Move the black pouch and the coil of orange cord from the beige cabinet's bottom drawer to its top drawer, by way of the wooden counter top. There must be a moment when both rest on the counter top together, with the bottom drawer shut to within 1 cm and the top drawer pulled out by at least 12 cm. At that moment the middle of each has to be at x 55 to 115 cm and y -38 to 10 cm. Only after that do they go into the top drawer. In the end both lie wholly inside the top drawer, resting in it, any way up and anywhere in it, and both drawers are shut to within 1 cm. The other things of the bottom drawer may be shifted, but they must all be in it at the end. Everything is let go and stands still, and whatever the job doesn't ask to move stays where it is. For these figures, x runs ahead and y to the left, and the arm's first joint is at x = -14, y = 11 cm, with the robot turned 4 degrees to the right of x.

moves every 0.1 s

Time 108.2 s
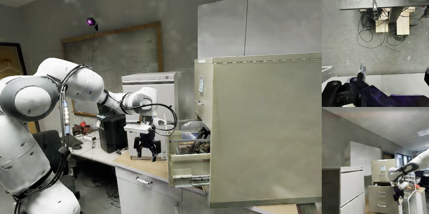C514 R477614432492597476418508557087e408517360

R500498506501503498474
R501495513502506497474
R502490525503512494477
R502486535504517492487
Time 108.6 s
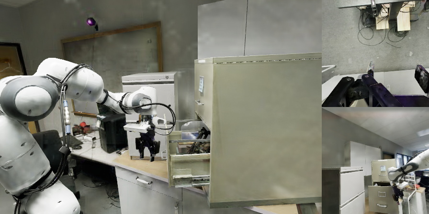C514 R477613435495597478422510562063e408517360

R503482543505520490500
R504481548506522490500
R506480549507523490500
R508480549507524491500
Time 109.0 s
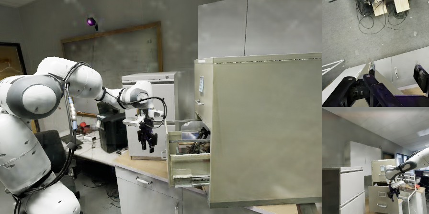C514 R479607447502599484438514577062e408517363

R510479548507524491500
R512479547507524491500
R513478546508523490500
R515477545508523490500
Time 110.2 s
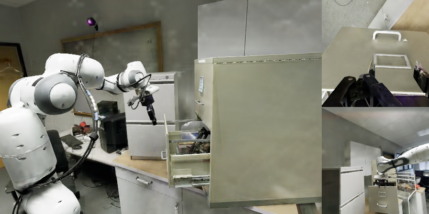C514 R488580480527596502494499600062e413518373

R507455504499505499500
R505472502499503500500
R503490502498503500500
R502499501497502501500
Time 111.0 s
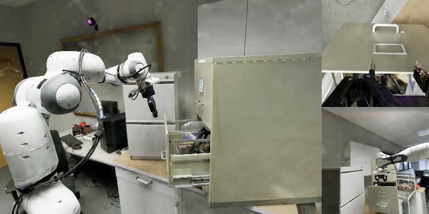C514 R490572481527596501497500600062e415518375

hold
hold
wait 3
R510501500
R520502500500500502500
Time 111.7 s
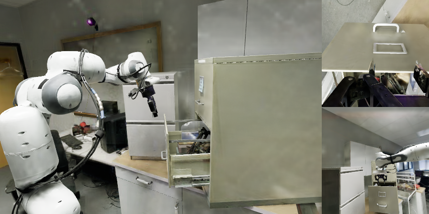C514 R490571481527596500498500600062e415518376

R535502501500500504500
R546503501500499506500
R544503503500498507500
R542506505501498509500
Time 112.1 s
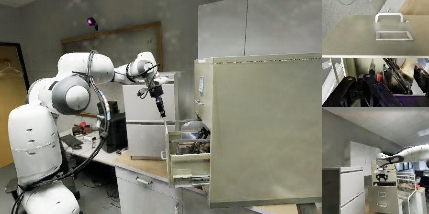C514 R502572480525597499500501600062e421520380

R540508507501497509500
R531519508502497507500
R523529507502497505500
R512540506502497504500
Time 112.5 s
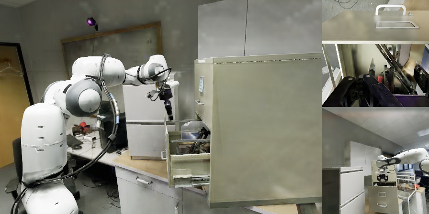C514 R511578480519598498500502600062e427523386

R505544506503497503500
R501541504503497502500
R500538500503497501500
R499535499503498501500
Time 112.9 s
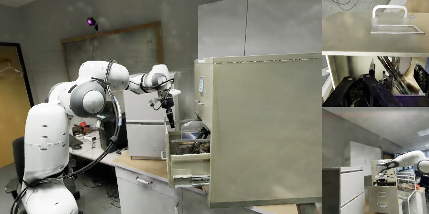C514 R512591482518598497499503600062e429524388

R494524497503498501500
R489514497503499501500
R486506497504499500500
R483501498504499500500
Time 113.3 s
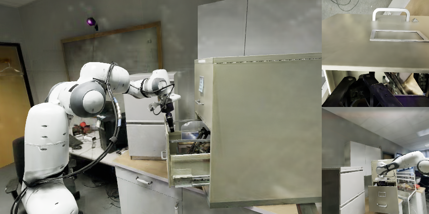C514 R511596482517598497498503600062e429524387

R479499497504499500500
R478498496504500500500
R471499495503500500500
R462501495
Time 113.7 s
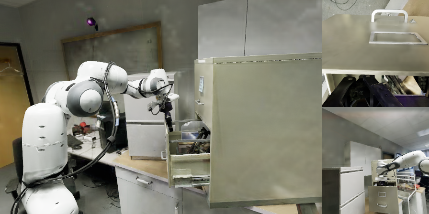C514 R510594482519598499498502600062e427523386

R447503495
R433505495
R435505494501500503500
R429506494502500503500
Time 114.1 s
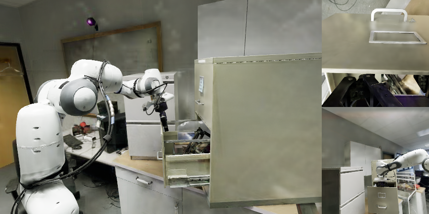C514 R502594482520598499498502600062e423521383

R426507494502500503500
R433507494502500503500
R431507494502500503500
R429507494502500503500
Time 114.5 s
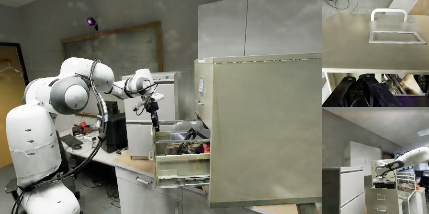C514 R490594482520598499498502600062e418519379

R437507494502499503500
R433508493502499503500
R430508493502499503500
R436508493502499503500
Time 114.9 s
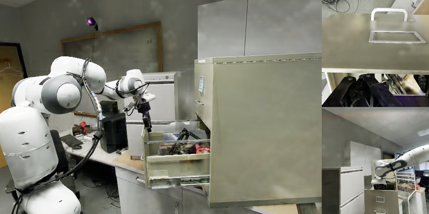C514 R478594482521598498498502600062e413518375

R433508493502499504500
R429508493502499504500
R436508493502499504500
R434508493502499504500
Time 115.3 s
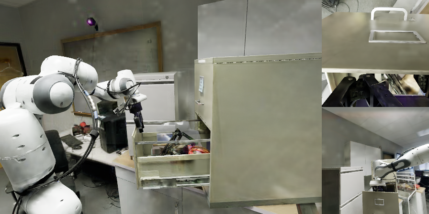C514 R467594482522598499498502600062e409517371

R433508493502500505500
R450508493502500505500
R467508493501500505500
R483507493501500505500
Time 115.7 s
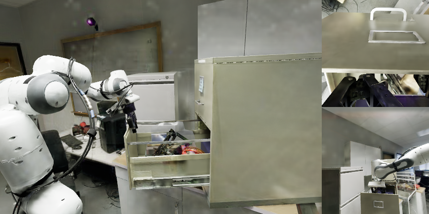C514 R459594482521598499498501600062e407517369

R496507494501500504500
R506504494501500504500
R513502494501500504500
R515501495501499504500
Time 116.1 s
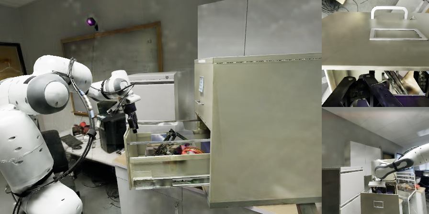C514 R461594481520598499499501600062e407517369

R518488496501498503500
R520476497501498503500
R515478499501498503500
R509485500501498503500
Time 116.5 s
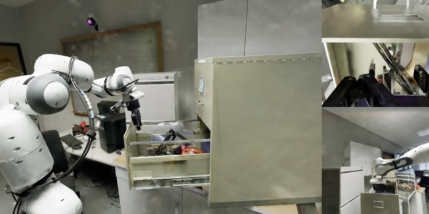C514 R466589480521598499499501600062e408517369

R503495501501498504500
R500501500501498504500
R500502500500498504500
R501501499500498503500
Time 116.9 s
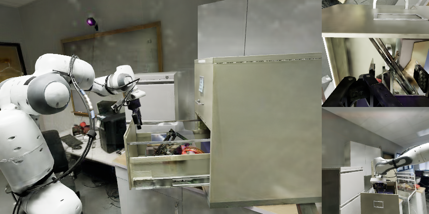C514 R466588480518598500498501600062e408517369

hold
hold
hold
hold
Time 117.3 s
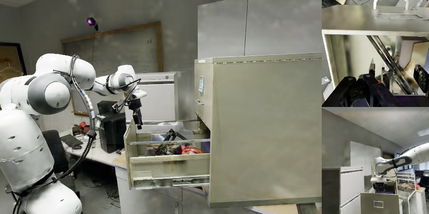C514 R466588480517599500497500600062e409517369

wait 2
R514500498
R529501496500500498500
R530501497
R538502498
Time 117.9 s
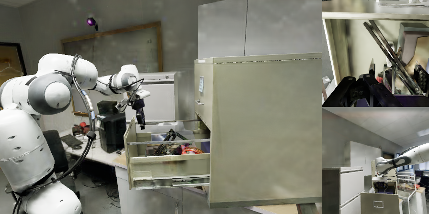C514 R472588478517599500497501600062e410517370

R543503499501499497500
R548503500501499496500
R553504500501499496500
R554505500500499496500
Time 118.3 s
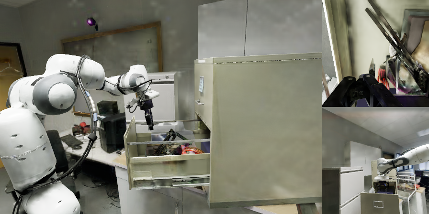C514 R485589476517599500497500600062e413518372

R553506501500499495500
R553511504500499495500
R551515506501498494500
R550518507501498494500
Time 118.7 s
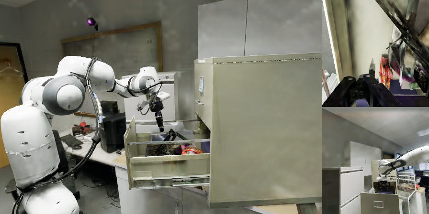C514 R499592475519598501497500600062e418519376

R548522507500498493500
R547524507500499493500
R545526508500499493500
R545526509500498493500
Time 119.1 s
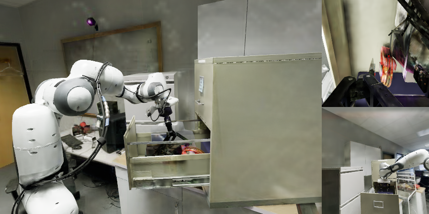C514 R512599476523597501497500600062e424521381

R543525509500498493500
R540522508500498494500
R534518508500498494500
R528514507500498495500
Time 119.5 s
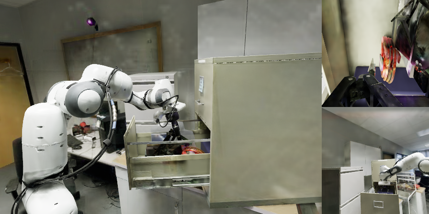C514 R522606477525597501497500600062e429523385

R524510507500498495500
R520508507501499495500
R518506507501499495500
R515506506500499495500
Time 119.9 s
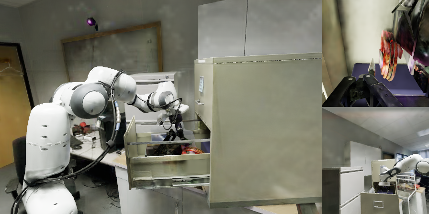C514 R526609477527596501497500600062e432525387

R514505505500498495500
R514505505500498496500
R514505505500498496500
R512504505500499496500
